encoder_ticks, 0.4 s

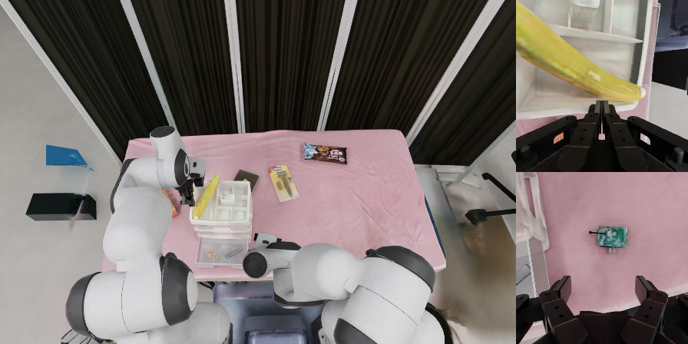R joints -3 -11 55 -165 -41 161 61, 256 10 84, 36 -13 -93, -26 -96 3, 71. L joints 1 -13 5 -137 -2 113 50, 409 284 245, -19 -6 -98, -98 -1 19, 2. Camera -99 26 1244, 53 1 -85, -1 -100 -2
2019,1926,2670,172,1579,3884,2740,71,2057,1902,2104,484,2031,3338,2622,2

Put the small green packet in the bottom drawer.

1873,1942,2741,183,1400,3909,2872,72,2057,1910,2105,483,2029,3333,2626,0
